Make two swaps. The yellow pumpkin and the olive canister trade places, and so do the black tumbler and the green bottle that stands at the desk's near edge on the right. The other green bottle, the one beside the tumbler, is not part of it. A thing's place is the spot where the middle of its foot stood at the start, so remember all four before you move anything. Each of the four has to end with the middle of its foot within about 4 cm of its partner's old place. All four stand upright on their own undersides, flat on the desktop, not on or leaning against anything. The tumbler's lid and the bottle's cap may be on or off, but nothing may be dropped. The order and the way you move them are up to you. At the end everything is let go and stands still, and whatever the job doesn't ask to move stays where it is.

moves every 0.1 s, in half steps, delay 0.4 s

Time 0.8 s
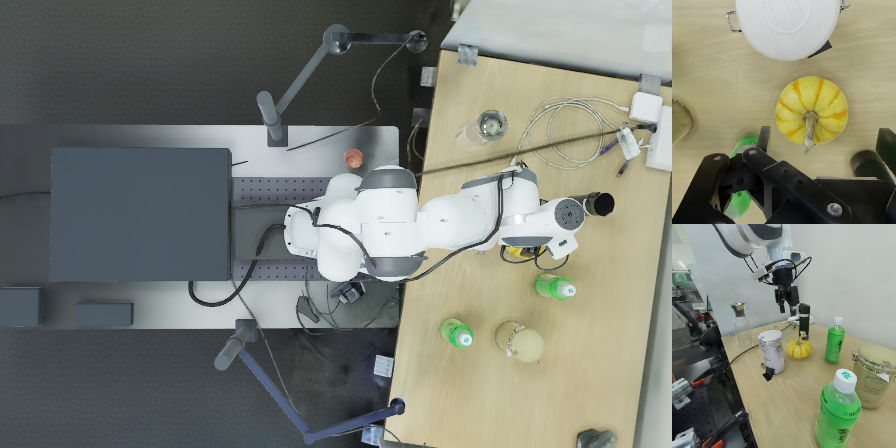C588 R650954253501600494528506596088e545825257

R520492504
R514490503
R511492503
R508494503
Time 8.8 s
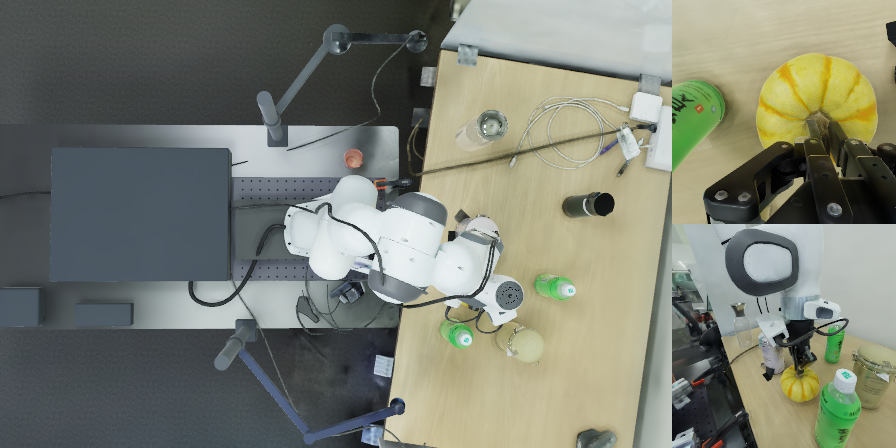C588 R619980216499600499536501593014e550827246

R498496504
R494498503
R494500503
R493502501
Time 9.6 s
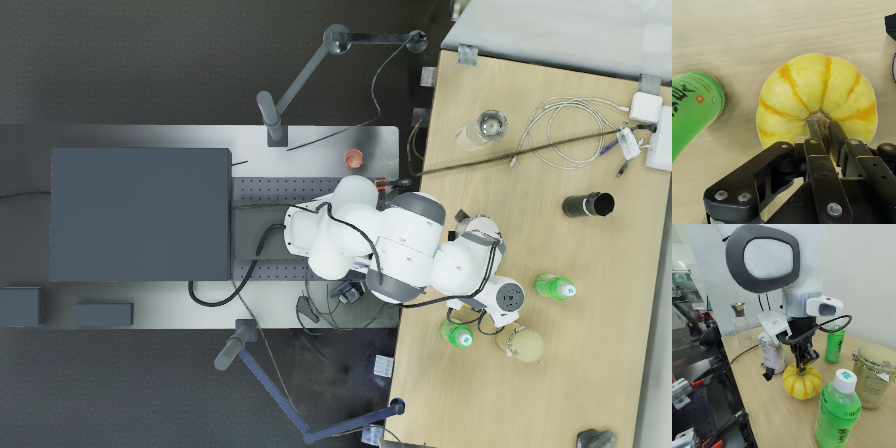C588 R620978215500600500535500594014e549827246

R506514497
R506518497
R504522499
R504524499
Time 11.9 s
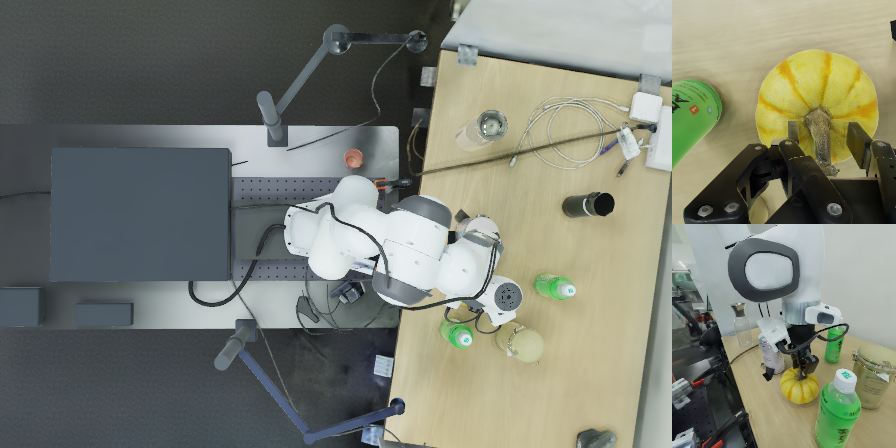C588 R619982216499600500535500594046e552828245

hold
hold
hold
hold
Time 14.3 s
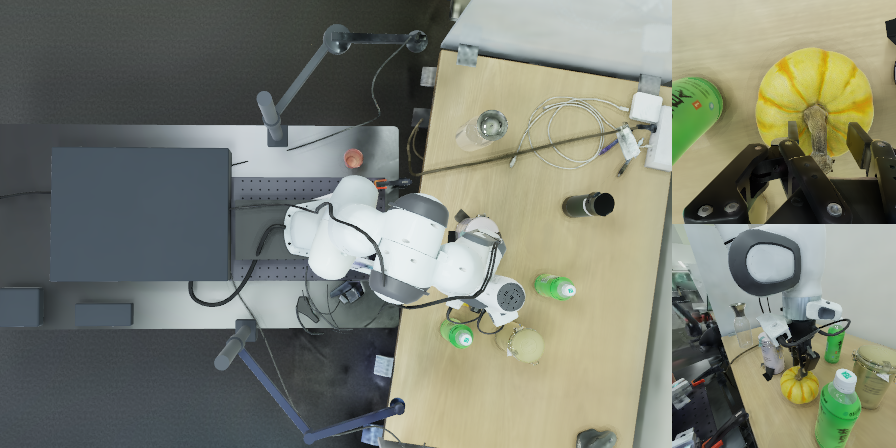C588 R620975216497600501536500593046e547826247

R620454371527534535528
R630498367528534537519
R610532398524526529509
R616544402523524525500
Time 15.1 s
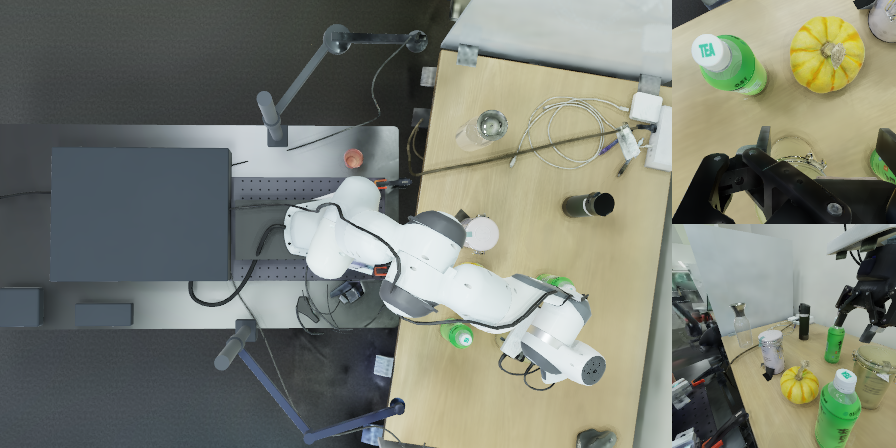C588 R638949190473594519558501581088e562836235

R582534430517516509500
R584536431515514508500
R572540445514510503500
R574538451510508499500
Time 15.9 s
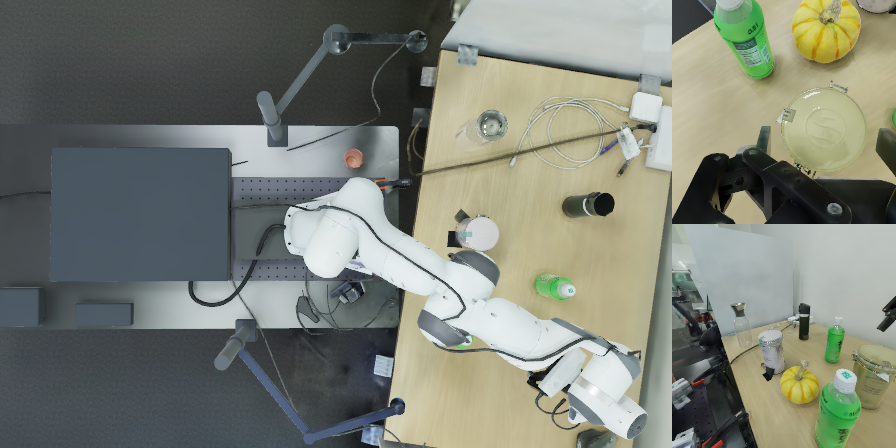C588 R653951171460585533569505572088e585871216

R544508486503502486500
R530516494506502489500
R521524497507500493500
R517528498509500495500
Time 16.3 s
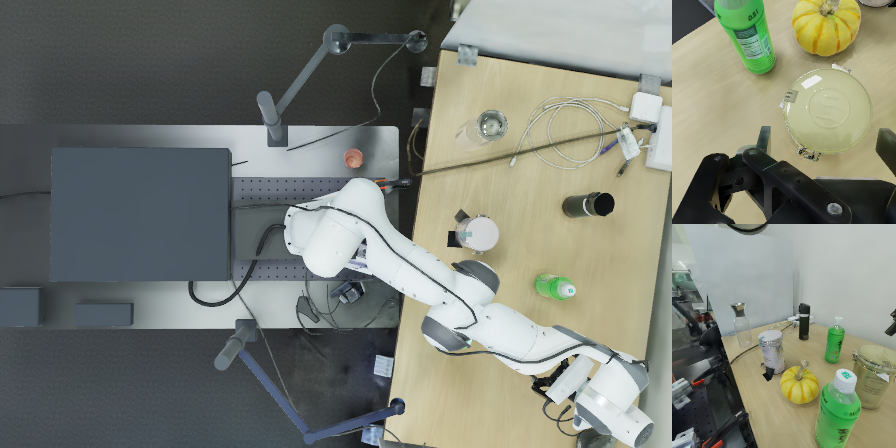C588 R657952168460585534570505571088e588886212

R514522498507500496500
R513508499
R510496499
R507490499
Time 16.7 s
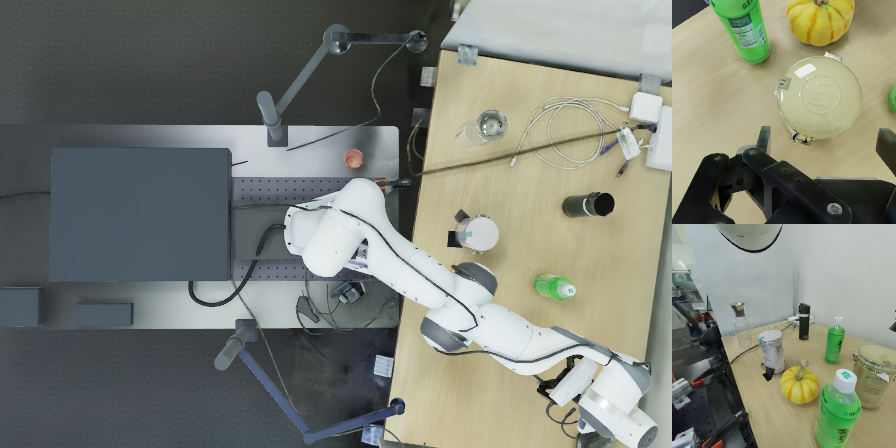C588 R658953168462586535570503571088e589891210

R503490500
R500494500
hold
hold
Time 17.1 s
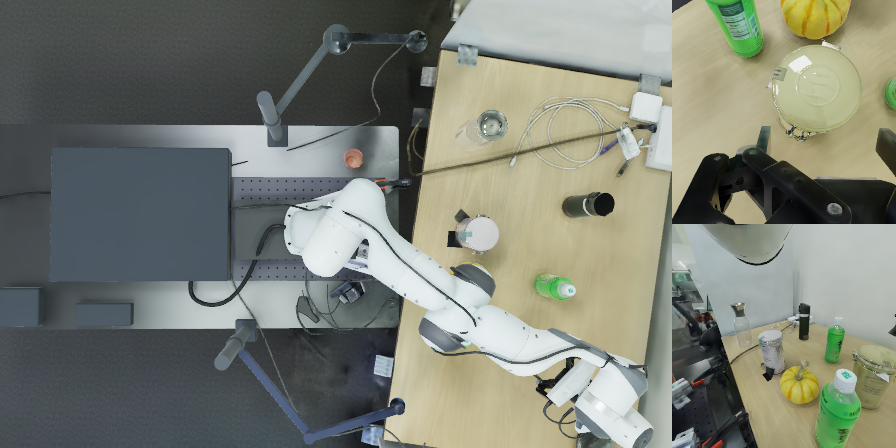C588 R660955168465586536571500570088e589895210

hold
R494510503500500503500
R491522505
R491546505
R493568501e495428513
R494582500e497446508
R490584498
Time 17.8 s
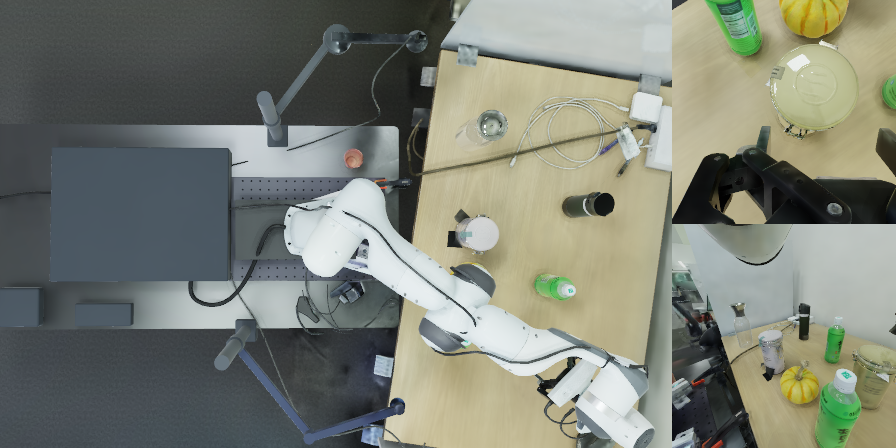C588 R660955168464586536571500571088e589894210

R484574504
R480564508
R471540519
R462514530
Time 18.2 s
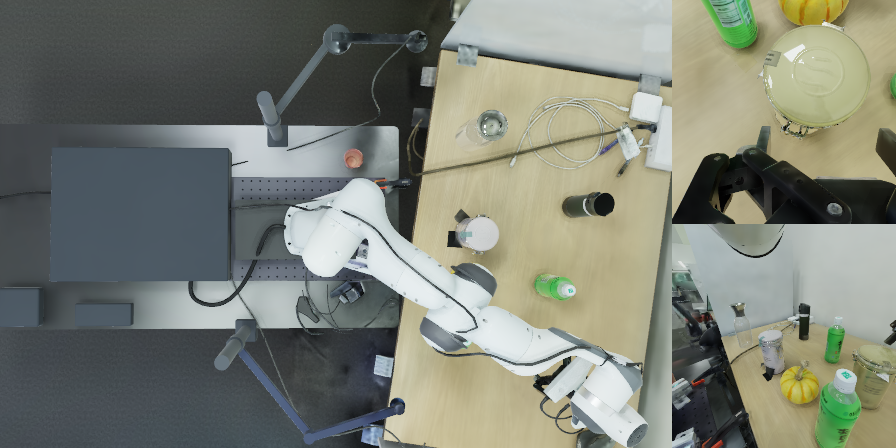C588 R660967168464586537572500570088e589892210

R459494532
R459484532
R464486525
R467490520
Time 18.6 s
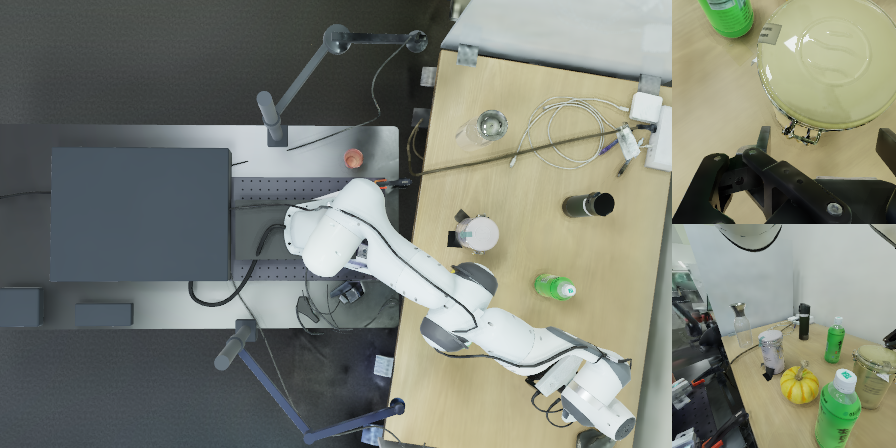C588 R658977170465586537572500569088e588887211

R473496514
R477500510
R483500508497496497500
R486500505497496497500
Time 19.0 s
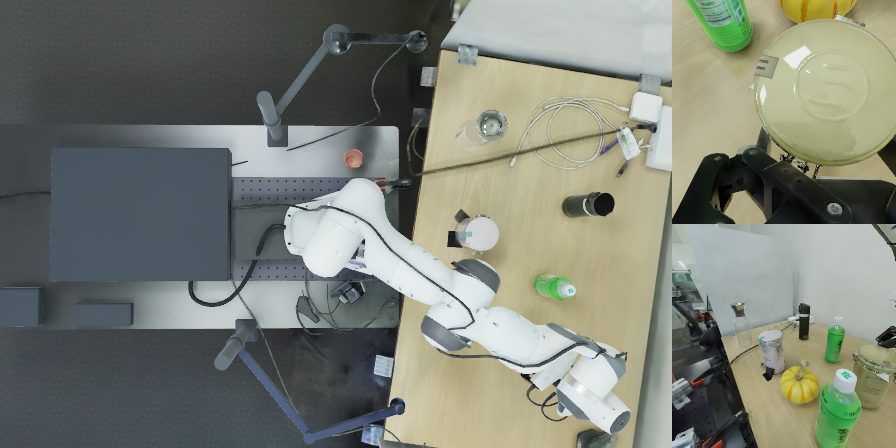C588 R655975174464586537572500569088e587878213

R489500502497496497460
R491500502497496497460
R493500501497496497460
R494500500497496497460
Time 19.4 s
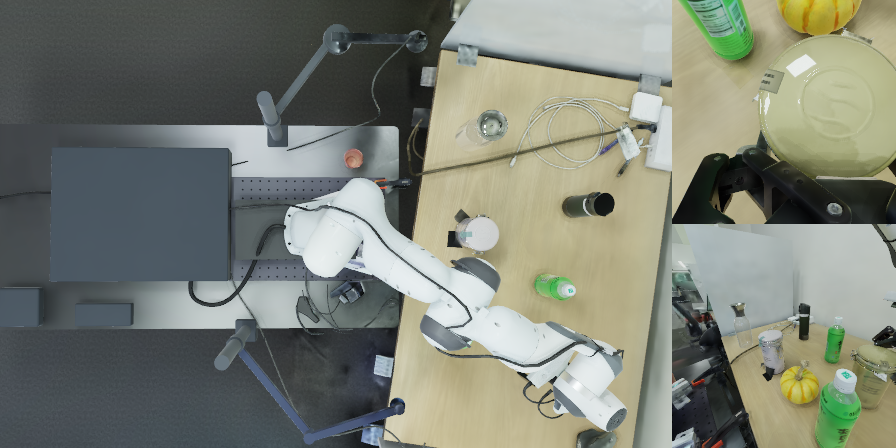C588 R653975175464586537572500569088e586874214

R494500500499496499460
R496500498
R496502498
R497502497
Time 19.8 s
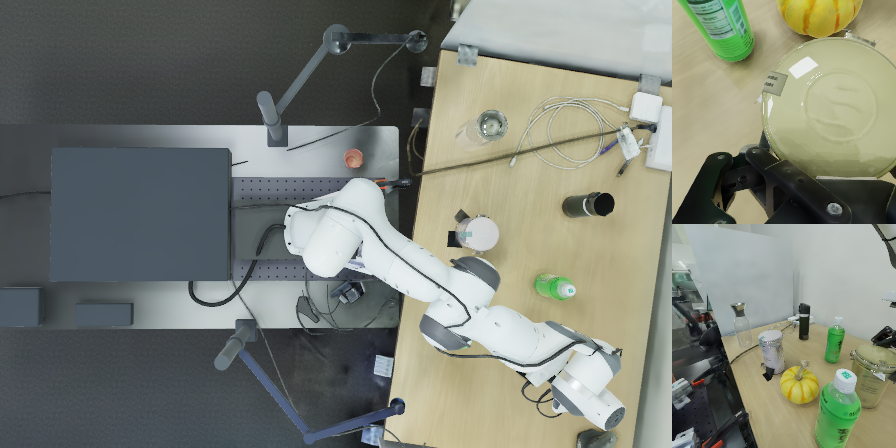C588 R652974175465586537572500570084e585872215

R497502497
R499502496
R499502496
R499502496
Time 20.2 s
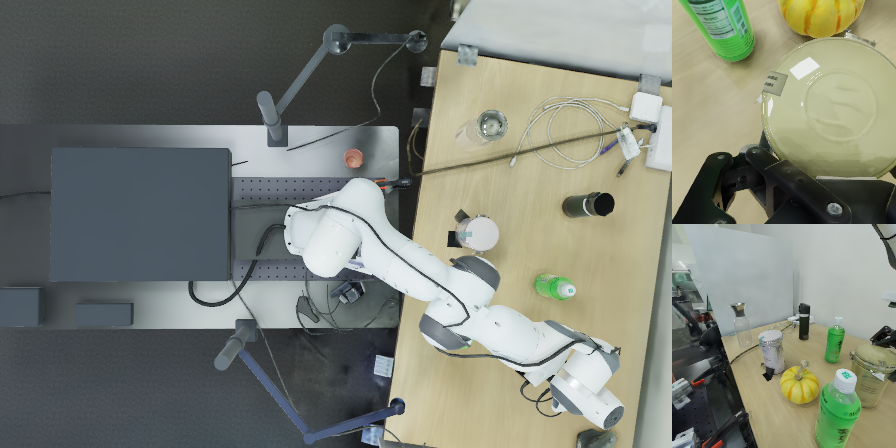C588 R652974176465586536571499570084e585871215

R499502496
R499502496
R499502496
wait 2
R501476499
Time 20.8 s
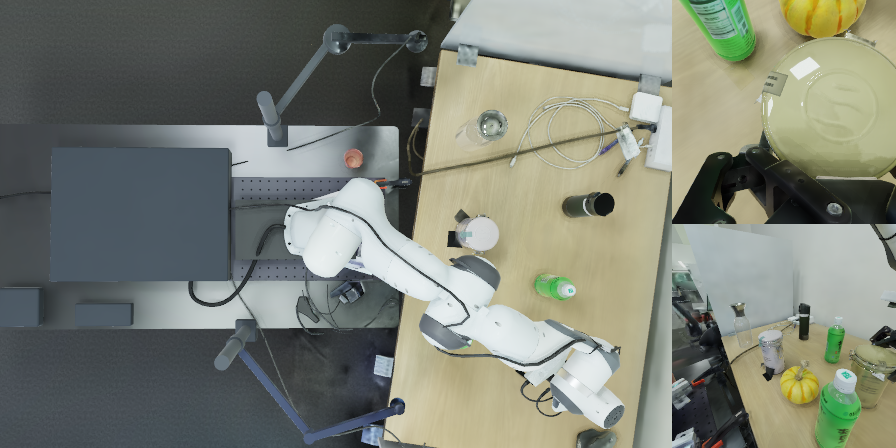C588 R652974176464586536571500571084e585871215

R500452500
R500422524
R499394550500500500490
R497386600501498501490
R494392644
R493410678503498503490
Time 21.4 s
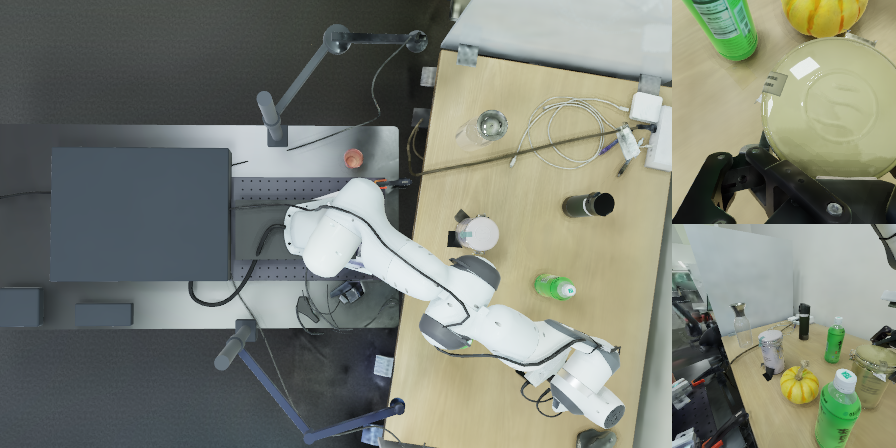C588 R652973175465587535570500571084e584868217

R492430692503498503490
R495450689501498501490
R499464683
R508482677501502499490
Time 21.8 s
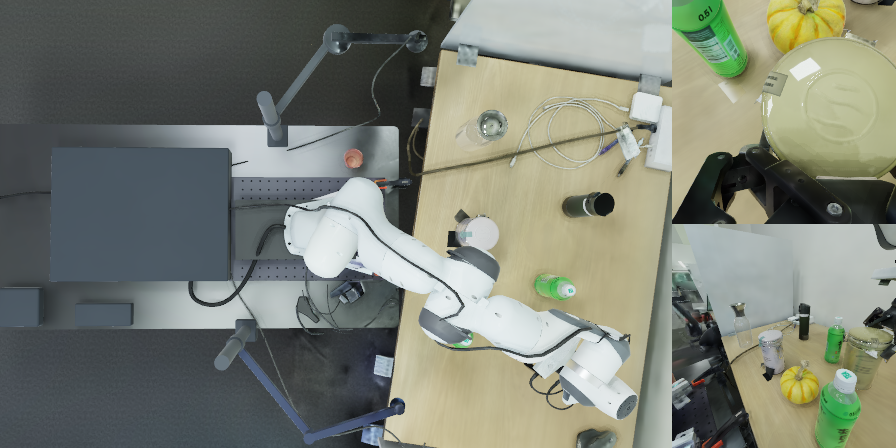C588 R654959189463587534568500573084e582859223

R517492675
R524514671503504497490
R531530667504504496490
R530548639503504497490
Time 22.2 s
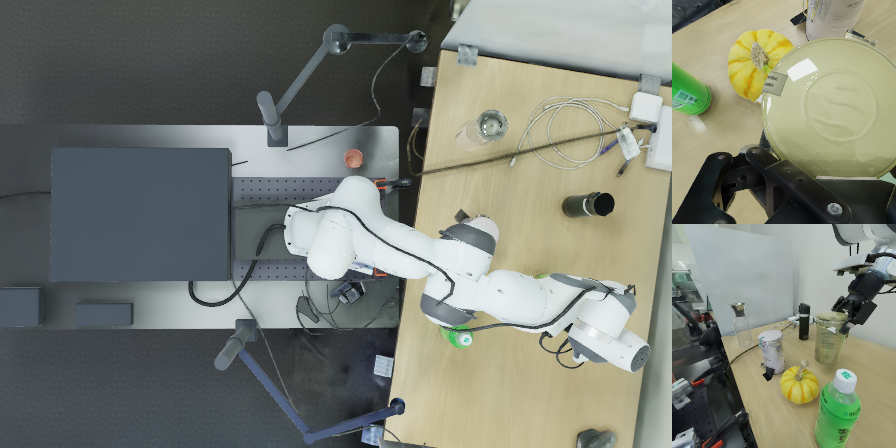C588 R655955216460586531564502577084e579850234

R529558612504506499490
R524556570504508499490
R519552542507508499490
R516538523507510499490
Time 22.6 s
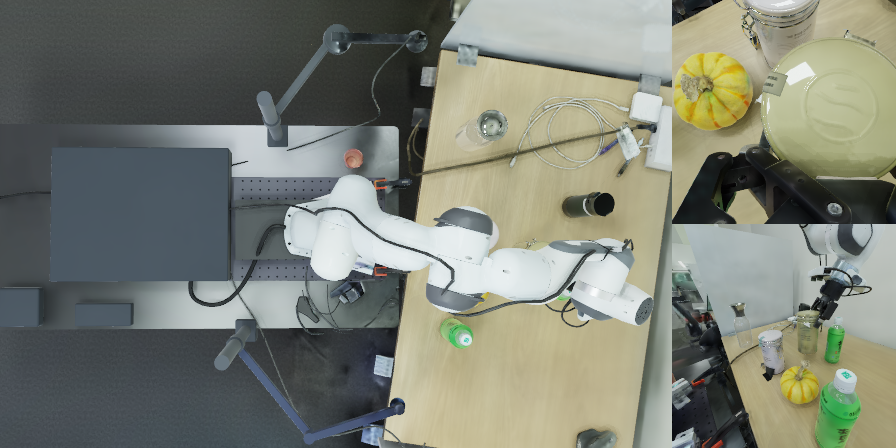C588 R659960240460587529562502579084e580848241

R515526516507510499490
R515514516507510499490
R514506515506508497490
R514500515506508497490
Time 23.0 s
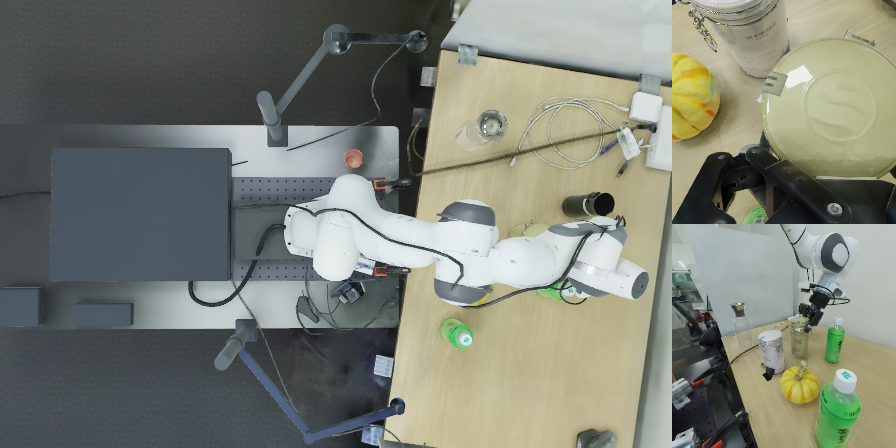C588 R660970247459587528561503579084e583851243

R514496515506508497490
R514492515507508499490
R512492516507508499490
R512492516507508499490
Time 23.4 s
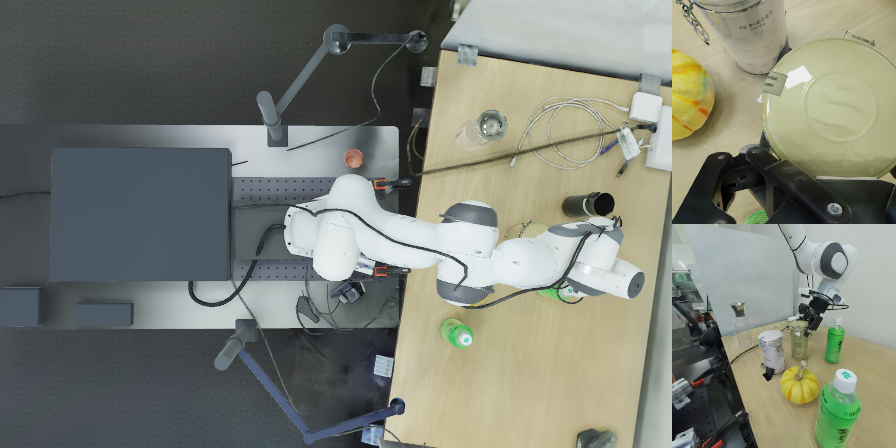C588 R660973247460587528561503579084e585852243

R511492512504506499490
R508494506
R507494502
R506496500
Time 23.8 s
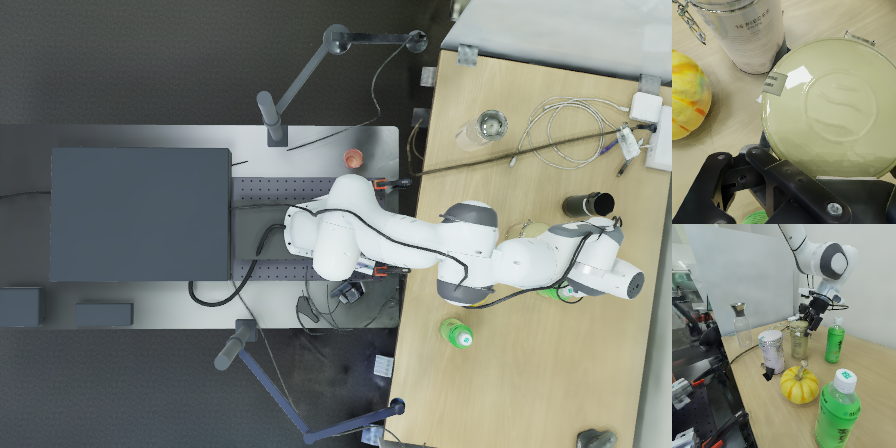C588 R661973248460587530562502578084e585852243

R503496500
hold
hold
hold
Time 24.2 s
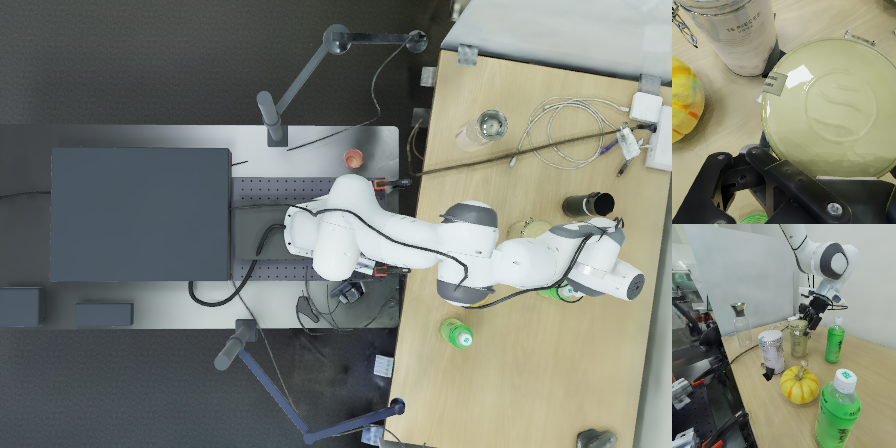C588 R662972249461587532564500577084e585852243

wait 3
R501504499
R504510499501500499490
R504512502
R504516502
R504516502
R504516502
R503512500
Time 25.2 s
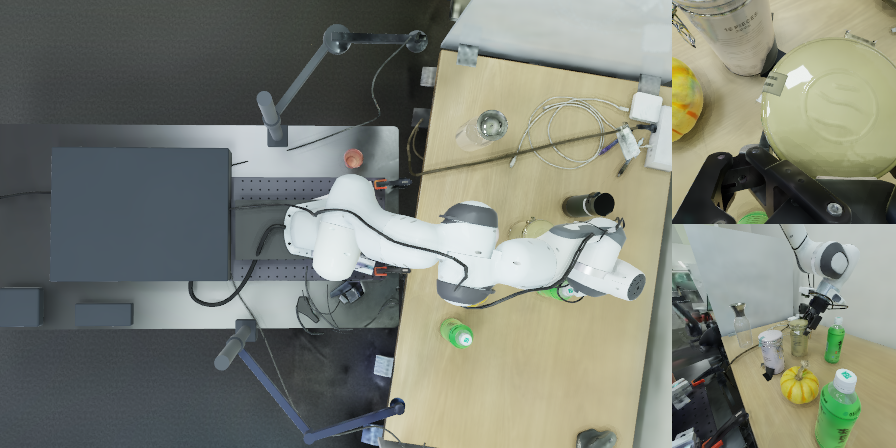C588 R662972249462587532564500577084e585852242

R503510500499500499490
R501508501
R500506500
R500506500500500500514
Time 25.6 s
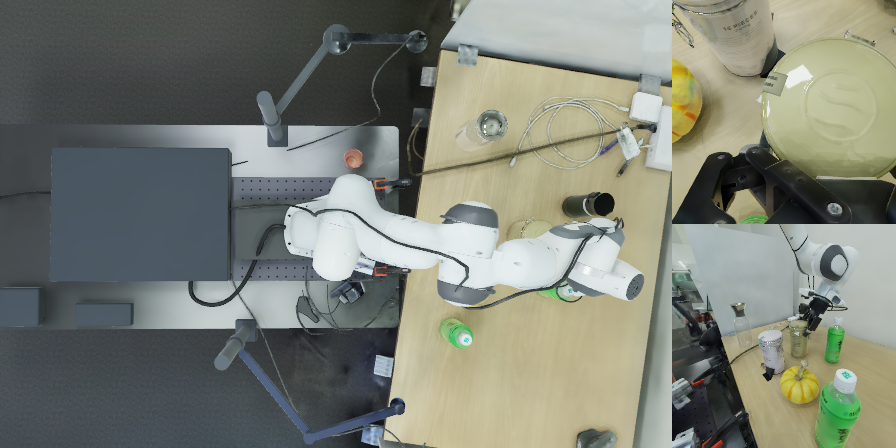C588 R662973249461586532564500577084e585853242

R500506500
R500506500
R500506500
R500506500
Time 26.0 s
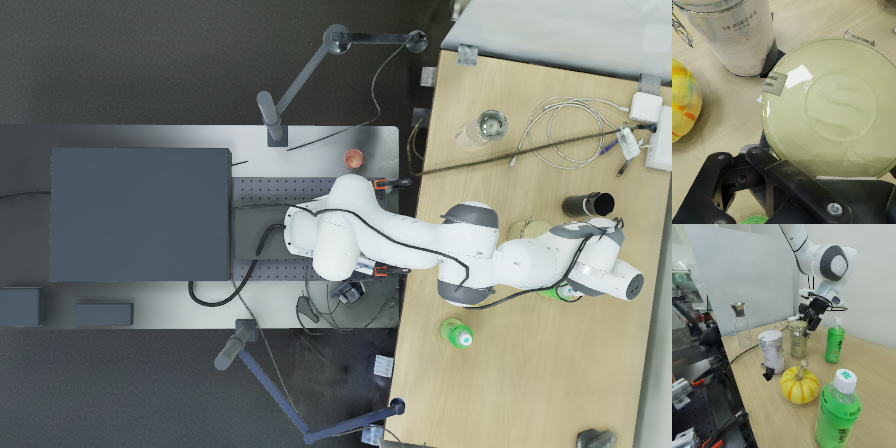C588 R662974249461586532564500577084e585853242

R500506500
R500506500
R500506500
R500506500
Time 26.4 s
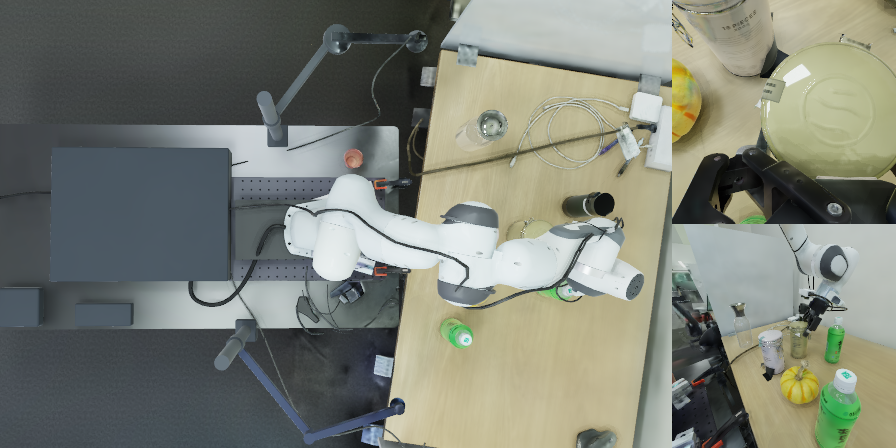C588 R662974249461586532564500577088e585853242

R500504500
hold
hold
hold
hold
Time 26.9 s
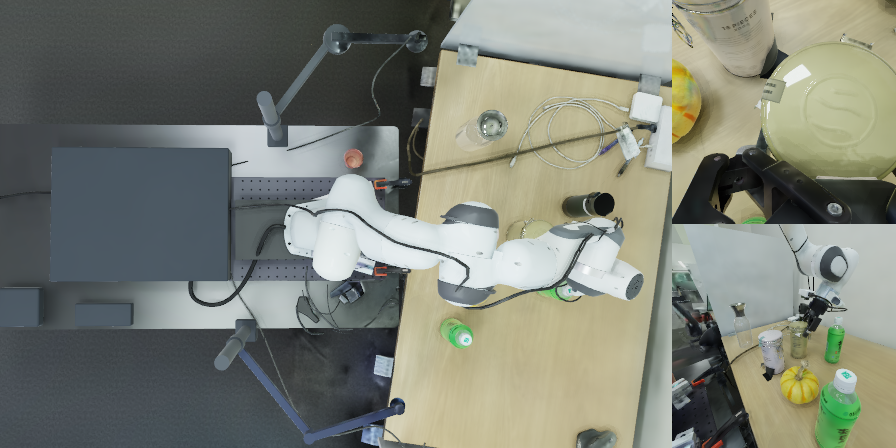C588 R661974250461586532564501577088e585853242

R519496485
R534490472
R538474462
R532462455499498501500
R508430444494492497500
R489400434491486490500
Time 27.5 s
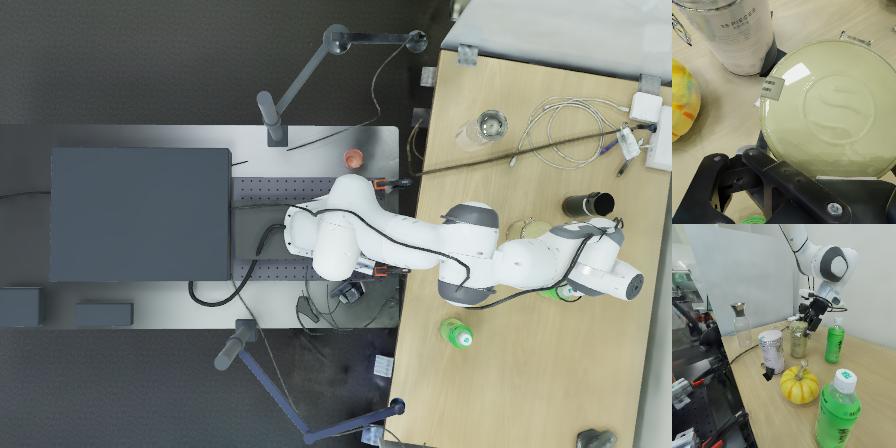C588 R663974249462587532564500576088e586854242

R447384421484478482500
R407370411477472475500
R359400409474468469500
R325434413472468463500
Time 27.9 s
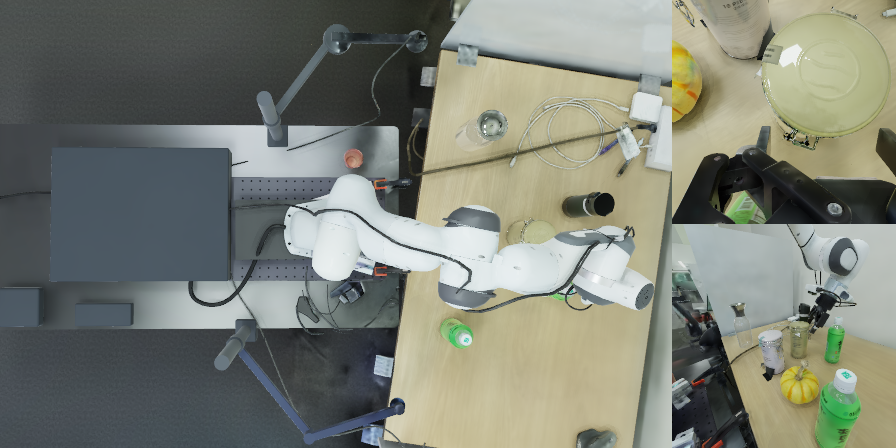C588 R669967243466588532565498576088e584852241

R299480424470466462500
R285512432470466462500
R286534444472468466500
R293544452474470469500
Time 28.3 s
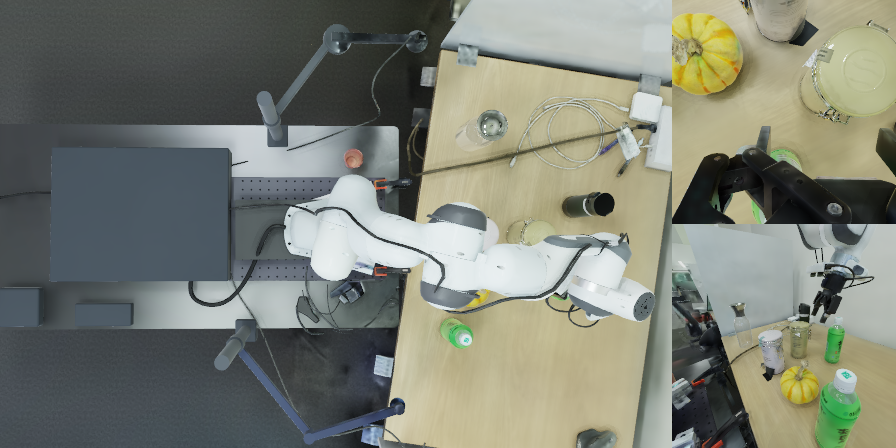C588 R661952229477595520555496583088e570839243

R326538464478474476500
R358530473484480482500
R406512486489484488500
R442500493492488494500
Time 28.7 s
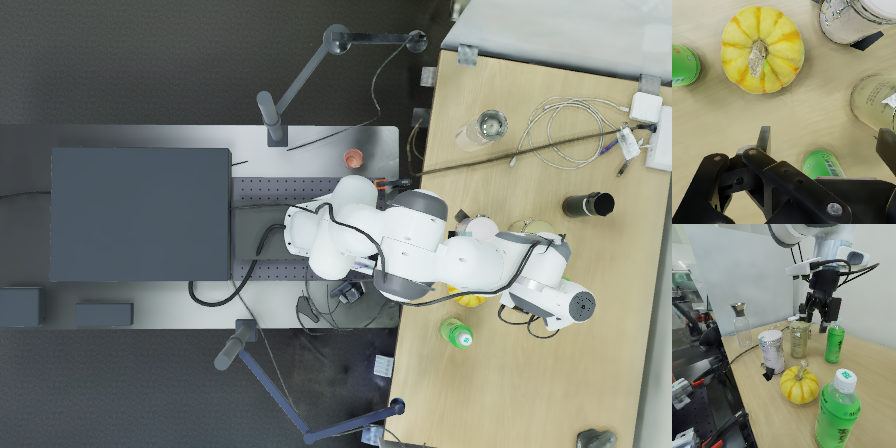C588 R637956219493600506544497590088e548826248

R468494497494490497500
R479492495496490498500
R482494495496490498500
R482494495494492500500
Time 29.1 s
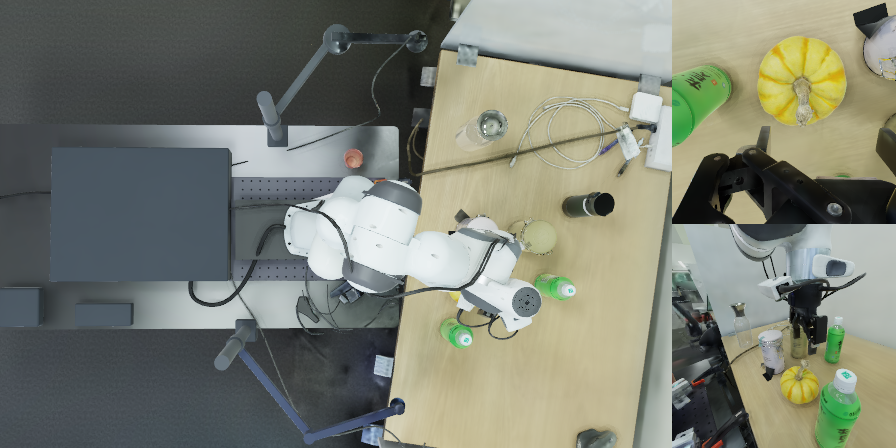C588 R621961216500600501540499592088e537823252

R485496495494494500500
R489496497
R493496498
hold
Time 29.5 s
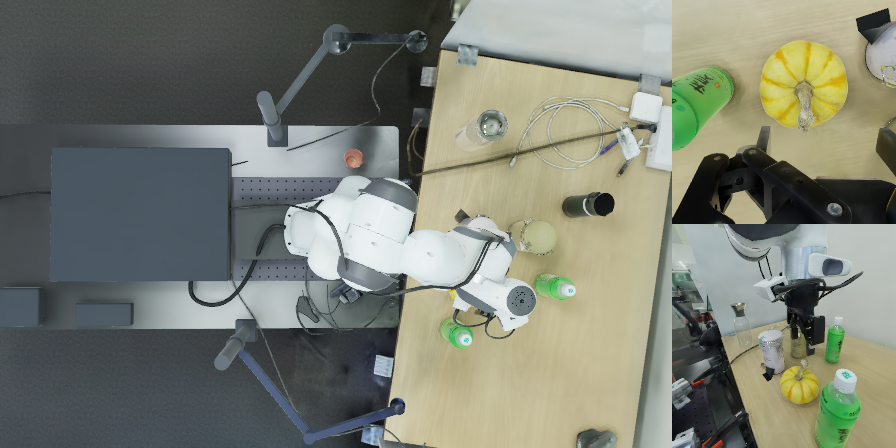C588 R620961216501600500537500593088e534822253

hold
hold
hold
hold
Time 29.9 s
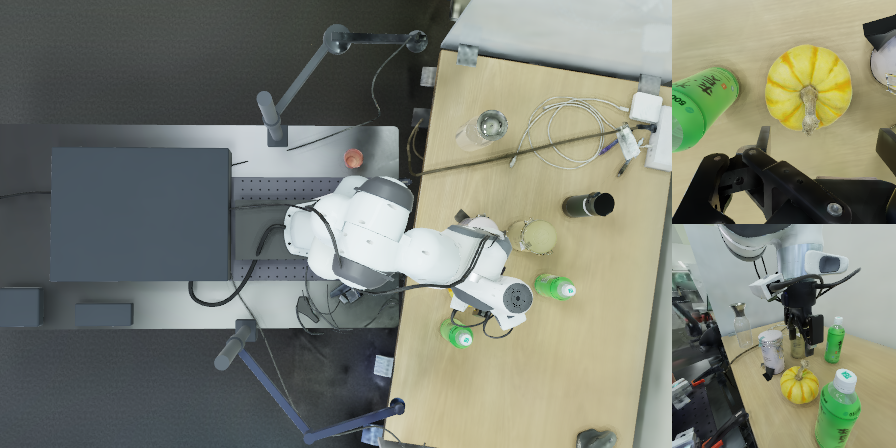C588 R619960216501600498536501593088e533822253

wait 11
R500510500500500500460
R497518500500500500460
R496540501500500500461
R491558502500500500472
R490576504501500501483
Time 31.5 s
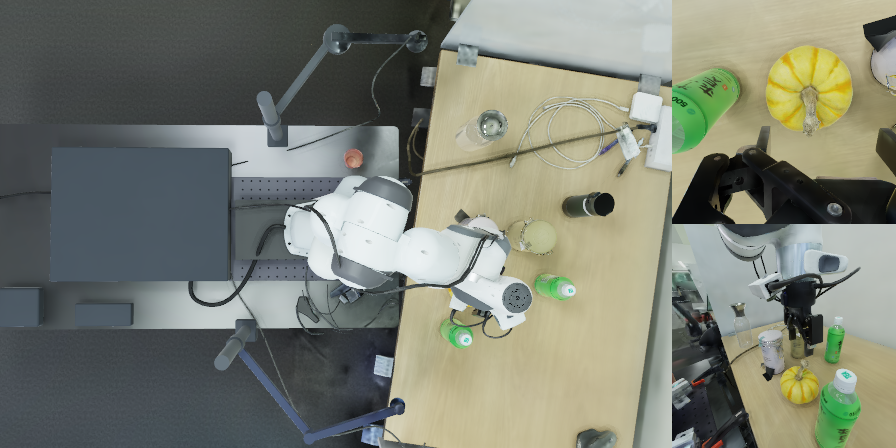C588 R619960216501600498536501593079e533822253

R490584504501500501493
R493580501
R496574501
R497558500
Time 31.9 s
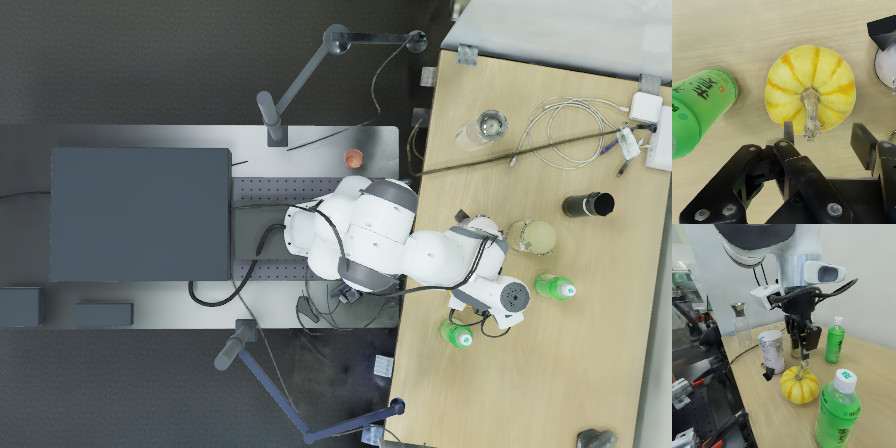C588 R618966216501600498536501593045e538823251

R497544500
R499528499
R501518499
R503510497
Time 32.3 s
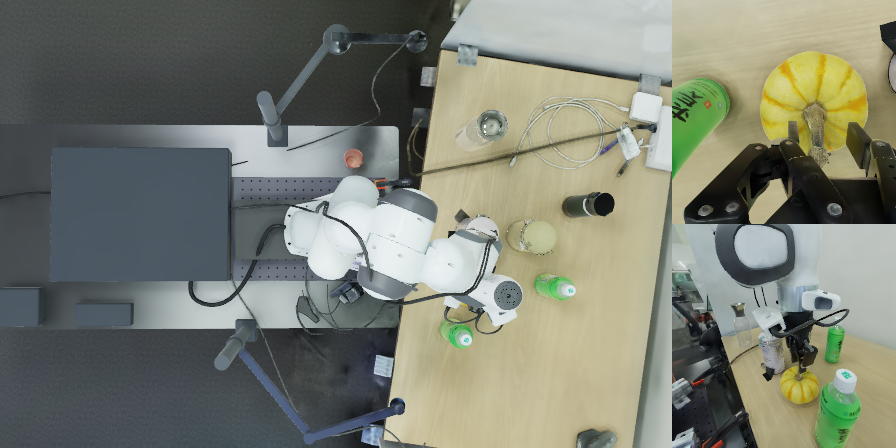C588 R617978216501600499536501593046e546826247

R503504497
hold
hold
R503498497499500499460
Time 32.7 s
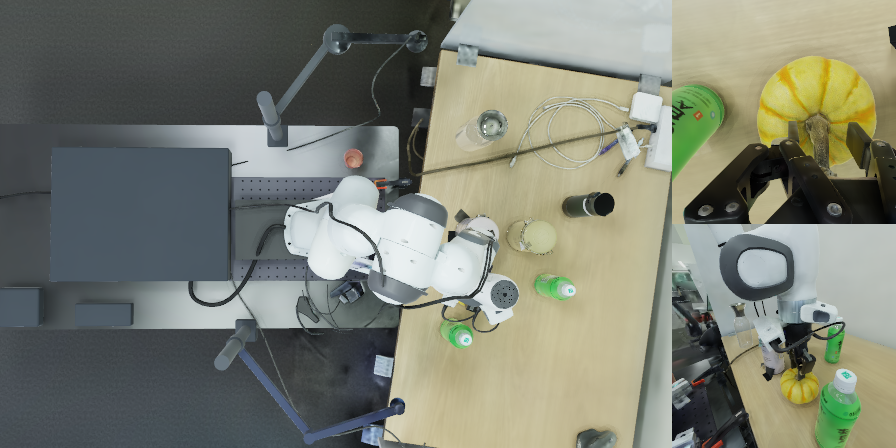C588 R617982216500600499536501593046e550827245

R501498499500500500460
R500498497500500500460
R499500499500500500468
R499500499500500500479
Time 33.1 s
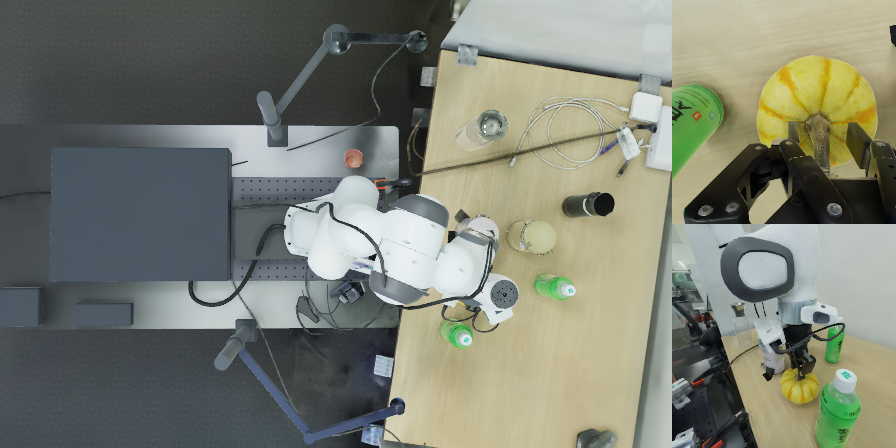C588 R617982216501600499536501593037e551827245

R499500499500500500486
R499500499500500500486
R499500499500500500486
hold
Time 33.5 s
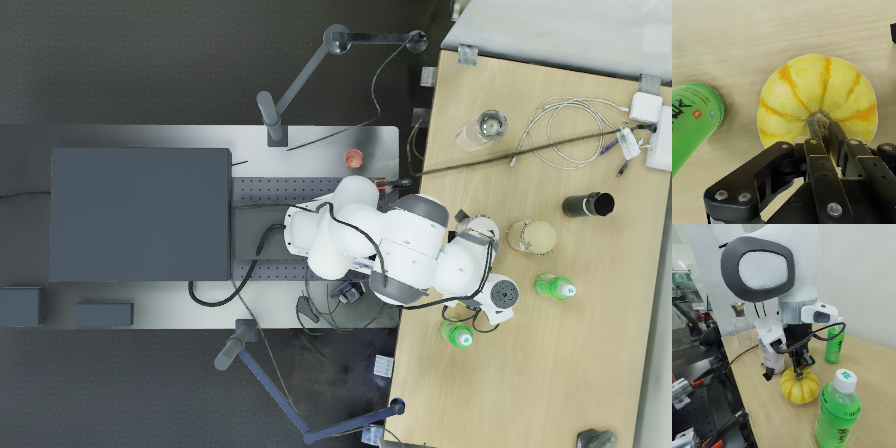C588 R618982216501600499536501593014e550827245

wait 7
R499474499
R499450499
R515416481
R534382463
R564372433
R585378409
R599408390
R608438381
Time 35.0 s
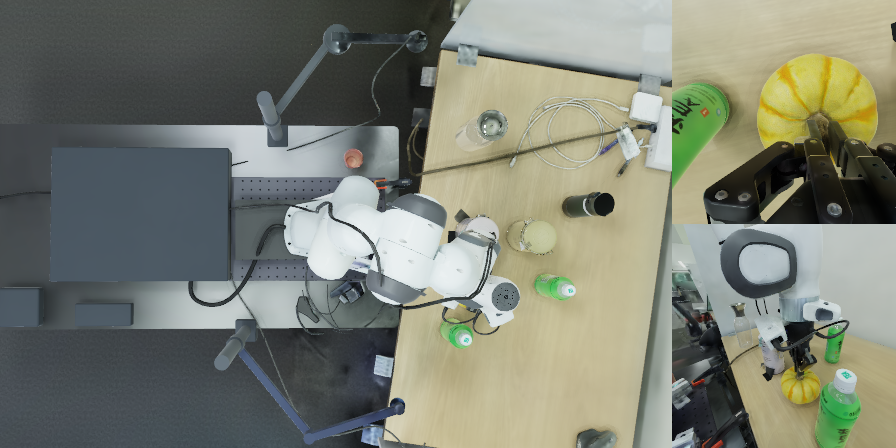C588 R619977213500600499537501593014e548826246

R616482377503494503490
R624520378503494503490
R613554399506496503490
R602572419506496503490
